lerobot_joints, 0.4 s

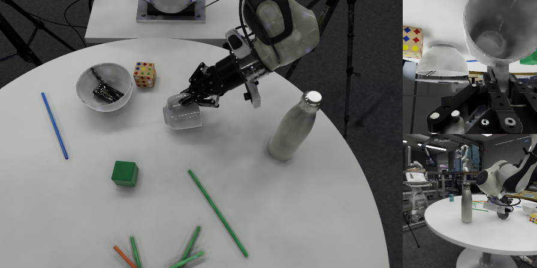R joints 44 27 -15 -125 -54 114 148, 497 59 111, 18 -83 -52, 98 21 0, 16. Camera 904 100 688, -47 1 -88, 0 100 1
{"j1.pos": 44.2, "j2.pos": 26.6, "j3.pos": -15.3, "j4.pos": -124.6, "j5.pos": -54.2, "j6.pos": 114.2, "j7.pos": 147.6, "grip.pos": 18}

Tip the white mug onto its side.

{"j1.pos": 44.0, "j2.pos": 26.9, "j3.pos": -15.2, "j4.pos": -124.1, "j5.pos": -53.8, "j6.pos": 113.9, "j7.pos": 147.6, "grip.pos": 35}
